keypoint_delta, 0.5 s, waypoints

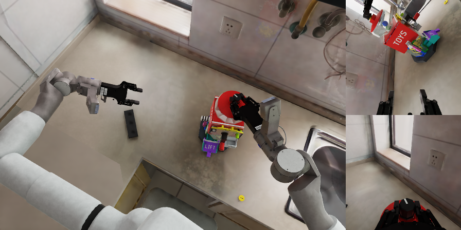R 211 679 361, -36 24 90, 93 -2 38, 28. L -136 789 429, 95 30 -8, -30 78 -55, 47. Camera 1024, 0 91 41, 100 0 0

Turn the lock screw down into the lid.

R439502490624500536600501493 L500500500498504497501497502
